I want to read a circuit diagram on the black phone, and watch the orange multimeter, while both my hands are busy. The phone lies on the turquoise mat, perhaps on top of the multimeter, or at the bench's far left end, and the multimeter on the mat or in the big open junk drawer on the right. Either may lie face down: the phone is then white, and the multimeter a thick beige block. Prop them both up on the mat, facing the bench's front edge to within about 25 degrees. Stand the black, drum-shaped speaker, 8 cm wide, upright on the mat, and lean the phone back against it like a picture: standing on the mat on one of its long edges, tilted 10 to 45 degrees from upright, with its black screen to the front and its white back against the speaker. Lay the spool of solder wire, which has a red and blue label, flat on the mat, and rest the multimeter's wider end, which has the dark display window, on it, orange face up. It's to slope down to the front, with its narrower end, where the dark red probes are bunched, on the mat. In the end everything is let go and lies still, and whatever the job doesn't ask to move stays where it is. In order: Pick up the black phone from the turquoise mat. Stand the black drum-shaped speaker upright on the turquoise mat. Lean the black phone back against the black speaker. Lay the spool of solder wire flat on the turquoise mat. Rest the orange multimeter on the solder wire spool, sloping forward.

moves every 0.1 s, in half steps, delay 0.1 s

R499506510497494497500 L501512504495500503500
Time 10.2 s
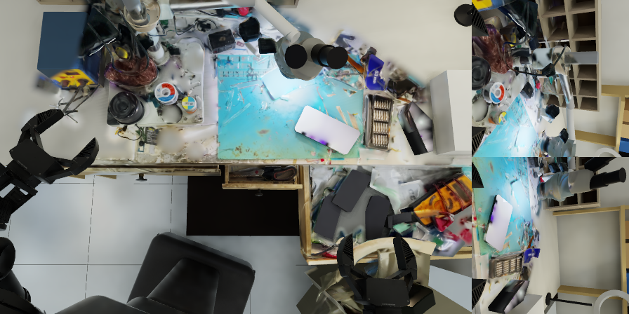C581 R575663241505527596600503494094e531685127 L426663296559526576579498439095e385686179

R498514522491488494500 L500526508492500508500
R498522541484480492500 L502542515486498513500
R497530551480474489500e626468510 L504556518479498515500e451486547
R498534564477468484500e643450521 L506554518479500515500e448484557
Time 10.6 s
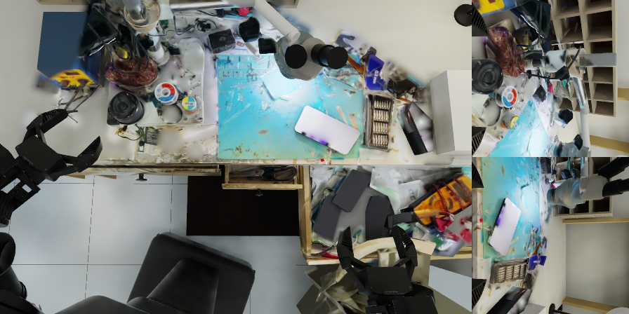C581 R575666247497535594600498504094e542682128 L426669297556536574580498440095e382685183

R499544568472464482500 L501554519481498518500
R495544573469462484500 L504542516486498513500
R498546572469464484500 L506526510492500508500
R500546572472464482500 L500514506495500505500e481490518
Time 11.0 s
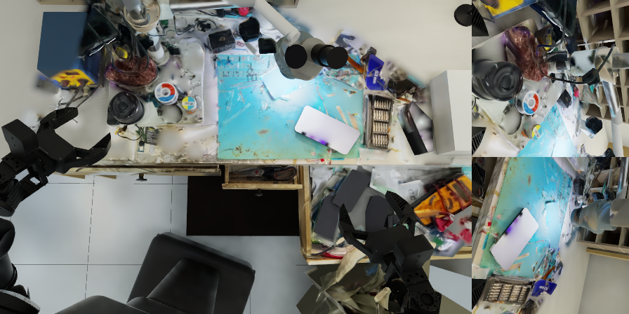C581 R574675262478556580593489534094e572667139 L426680301550551570581500442095e375683193

R500544572472462482500 L501504504e480488507
R502546571470462482500 L495500503
R504544571470464480500
R502544573472464482500
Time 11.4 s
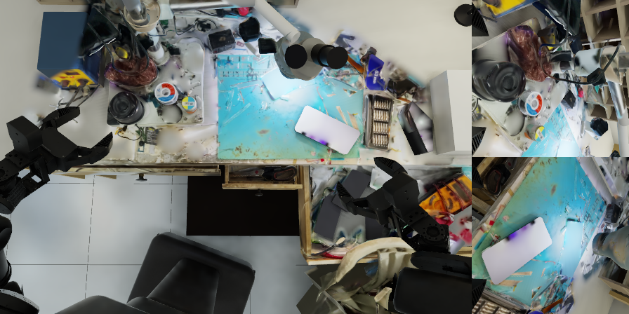C581 R573684275467572561581487558094e587653156 L426680301550552569581500441095e372682195

R499540574472464482500 Le481488495
R499540574472464482500 Le476484496
R499540574473464483500 L496502501
R504536565475470483500
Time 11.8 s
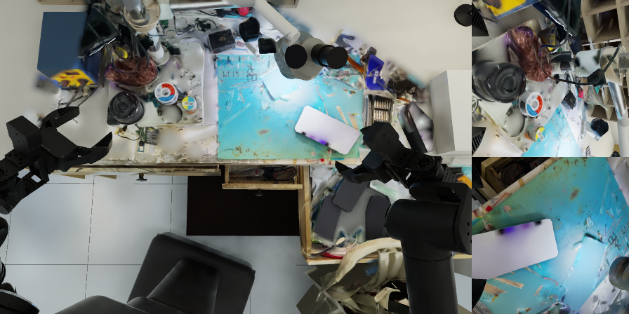C581 R573692289464586536560492579094e587646182 L426680301550552569581500442095e370680195

R504530555479476486500
R504520538484482490500 Le473480493
R506516526489488493500 Le469476494
R507508514495496497500 L494504500
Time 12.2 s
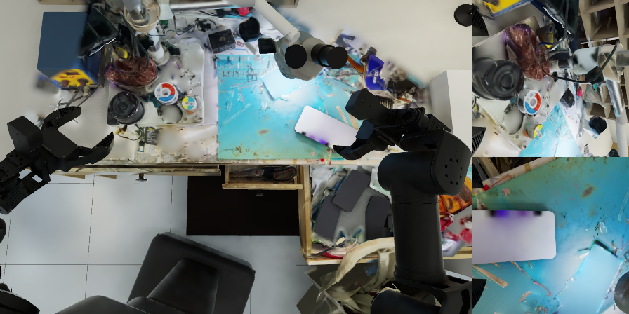C581 R573698299467593518545499589094e579642202 L427680301550552569581500441095e368679195

R503502505
hold
hold
hold
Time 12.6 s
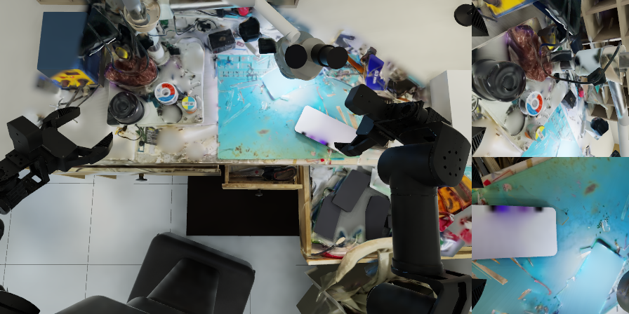C581 R573698300468593516544500590094e577641205 L427680301550552569581500441095e367678194

hold
hold
hold
hold
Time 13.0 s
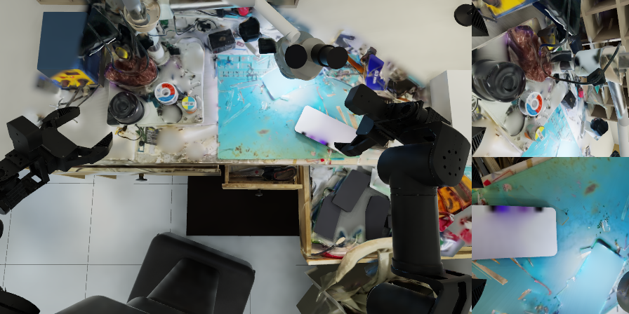C581 R573698300468593516544500590094e577641205 L427680301550552569581500441095e366678194

R494520500 L506516510
R489540503 L514532518
R484554504 L523554524
R484552504 L529562530e493496511
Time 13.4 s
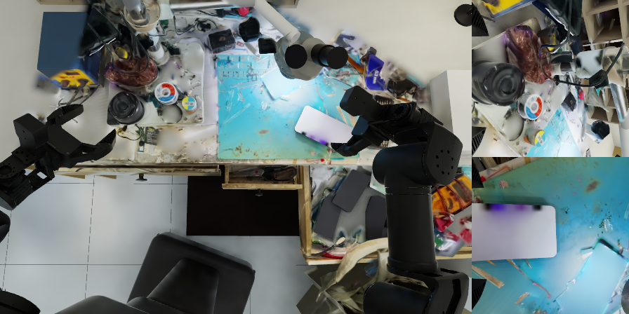C581 R571704301468593516545499590094e575643206 L428685305550551570581501442095e366677195

R485546502 L531558531
R487538503 L530548528
R491534504 L528530528
R491532504 L524522525
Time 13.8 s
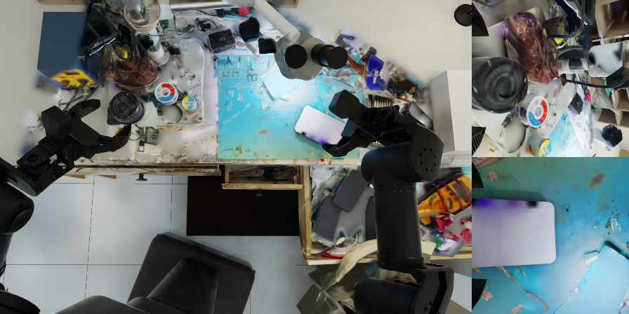C581 R569712302468593516544500590094e573646207 L434695311550552569581500442095e366677198

R496520501 L514510516
R498508499 L507502506
R500502500500498500460 L502498501500502500460
R500502500500498500460 L502498501500502500460
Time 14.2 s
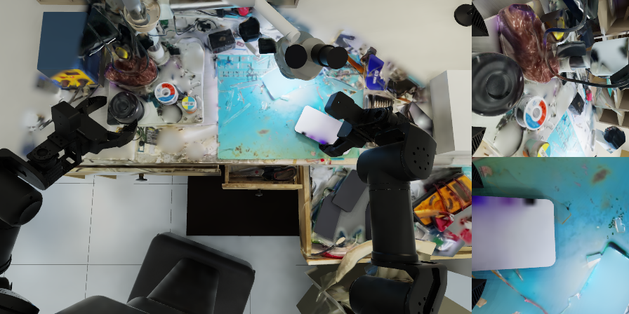C581 R568715302468593516544500590093e572647208 L435696313550552569581500441093e367678201

R500500500500500500460 L502500501500500500460
R500500500500500500460 L502498501500500500460
R500500500500500500460 L502500501500500500460
R500500500500500500460 L500500500500500500460
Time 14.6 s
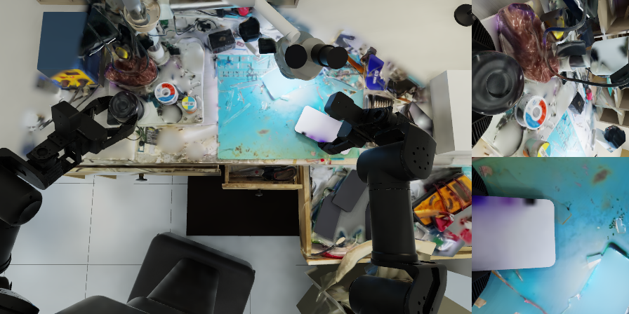C581 R568715302468594516544500590080e571647208 L435696313550553569581500441068e367678201

L500500500500500500460
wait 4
R501476498 L501476496
R499452496 L501452490
R504430491499500502490 L532430488504504499490
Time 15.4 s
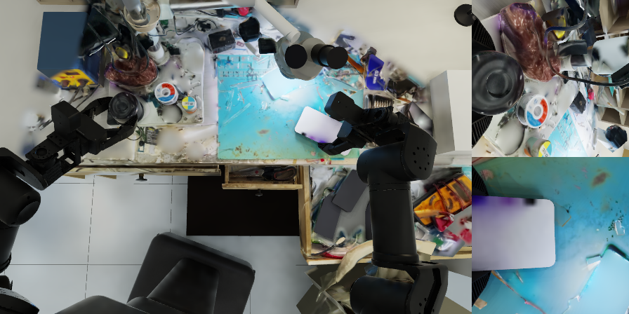C581 R568713301468594515544501590080e572646207 L435695312550554568581499441068e368679203

R507420487497502503490 L563426488504506499490
R518414478490506506490 L605444484503512497490
R520412472488506507490 L625460489505514497490
R527412468485508509490 L636474484502516499490e561512576
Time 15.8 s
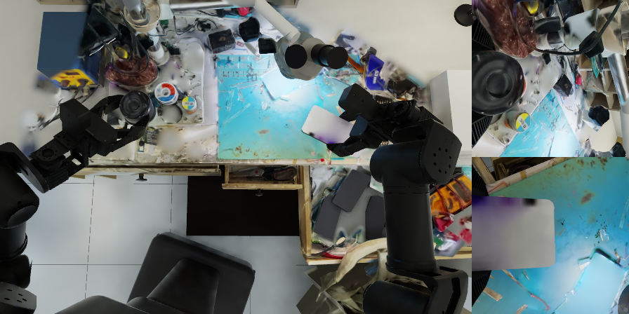C581 R570698296465593509546508588080e576641206 L449685309553554566578500438068e377683213

R526412465483508510490 L638474484502518499490e563506576
R524428473486508507490e516442500 L634482487502516499490
R520446478490506506490e517446498 L635482488501516498490
R518472486494504500490 L636490486501516498490
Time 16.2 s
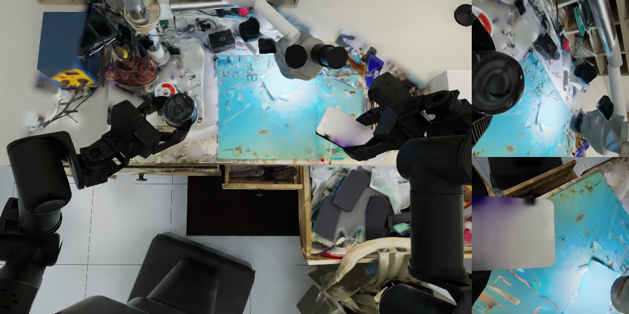C581 R574681289459591501549522584080e579632206 L479681306560553559570500429068e393685228

R509490496 L634492492502516499490e555484560
L634506494500516500490e543476559
Re505478497 L631514499500516500490
Re507474498 L630524501500514500490
